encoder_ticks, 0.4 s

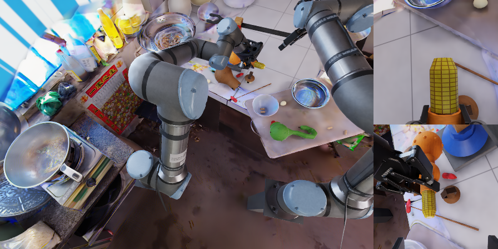R joints -80 -110 -79 -79 118 -40, 633 -214 288, -5 46 -89, 75 -57 -34, 88. L joints -104 -118 -94 -39 64 101, 629 -105 167, 19 -51 -84, -83 38 -42, 35. Camera -108 3 973, 38 19 -91, 21 -97 -11
1132,798,1150,1144,3387,1590,88,868,709,984,1606,2771,3194,35

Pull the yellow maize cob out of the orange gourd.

1167,795,1038,1271,3410,1618,88,868,709,984,1606,2771,3194,0
